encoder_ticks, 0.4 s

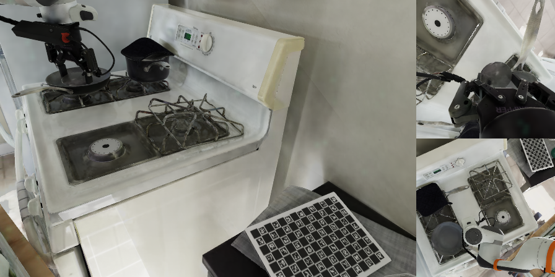R joints 24 0 14 -135 2 141 14, 414 328 116, 5 9 -99, -37 93 6, 86. Camera 70 -466 410, 66 53 -53, 65 -76 4
2322,2047,2203,513,2073,3649,2210,86

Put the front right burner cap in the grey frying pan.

2352,2154,2213,640,1995,3665,2291,46
